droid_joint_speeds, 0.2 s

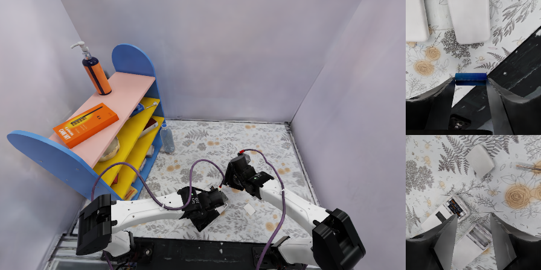R joints 33 81 50 -23 6 45, 284 -110 88, 55 22 -81, -12 -93 -34, 44. L joints -68 92 67 -50 -3 -16, 113 20 81, 14 -21 -97, -78 -62 2, 43. Camera -75 8 859, 64 1 -77, 4 -100 1

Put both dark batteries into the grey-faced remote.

[0.24, 0.53, 0.73, -0.87, 0.10, 1.15, 0.48, 0.00, 0.00, 0.00, 0.00, 0.00, 0.01, 0.57]
